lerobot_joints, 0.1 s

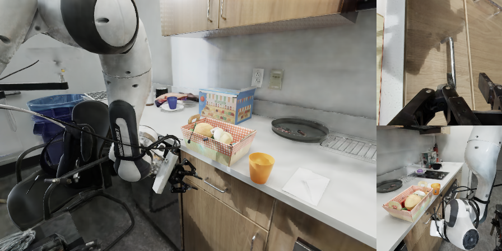R joints -1 41 22 -124 -118 119 46, 597 72 111, 68 -51 -53, -59 3 -80, 38. Camera 163 -341 587, 64 68 -36, 72 -69 -2
{"j1.pos": -1.5, "j2.pos": 41.1, "j3.pos": 21.7, "j4.pos": -124.5, "j5.pos": -117.7, "j6.pos": 118.5, "j7.pos": 46.3, "grip.pos": 43}

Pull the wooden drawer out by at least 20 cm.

{"j1.pos": -1.1, "j2.pos": 42.9, "j3.pos": 20.7, "j4.pos": -122.5, "j5.pos": -120.1, "j6.pos": 118.0, "j7.pos": 46.2, "grip.pos": 43}
